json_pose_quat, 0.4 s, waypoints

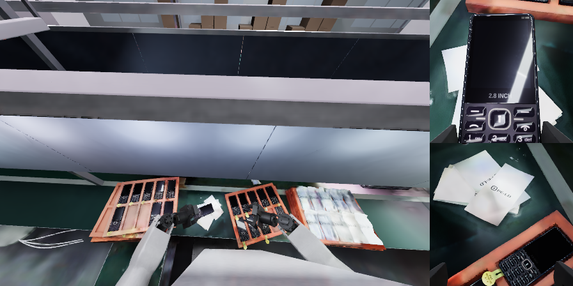R 282 -129 201, 26 75 -60, 94 -33 -1, 71. L 280 162 175, 29 -63 -72, -92 -39 -3, 55. Base. Camera 162 60 1005, 62 0 -78, 2 -100 1
{"right": {"position": [0.282, -0.129, 0.201], "rotation": [0.261, -0.731, -0.516, -0.363], "gripper": 0.071}, "left": {"position": [0.280, 0.162, 0.175], "rotation": [0.194, 0.771, -0.517, 0.317], "gripper": 0.055}, "base": [0.000, 0.000, 0.000]}

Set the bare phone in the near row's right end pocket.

{"right": {"position": [0.292, -0.086, 0.214], "rotation": [0.302, -0.686, -0.567, -0.342], "gripper": 0.072}, "left": {"position": [0.292, 0.094, 0.176], "rotation": [0.241, 0.690, -0.618, 0.290], "gripper": 0.050}}
